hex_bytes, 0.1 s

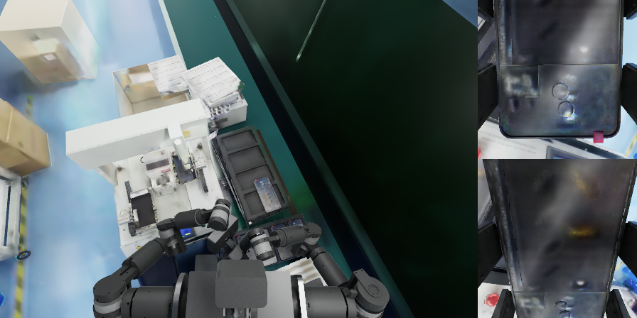R -12 1147 98, -28 94 -18, -60 -32 -74, 78. L -54 1143 134, -1 92 -39, -60 -32 -73, 75. Camera 1284, 1 89 46, 100 -1 0

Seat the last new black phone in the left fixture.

8008017F78008008000008008008008008008009C9
